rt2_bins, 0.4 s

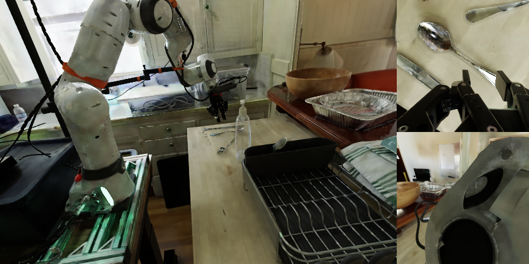R 482 416 90, 17 -22 -96, -85 -52 -3, 35. Camera 288 -562 514, 5 90 -44, 99 -11 -10

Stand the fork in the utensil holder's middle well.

0 137 109 130 128 129 70 147
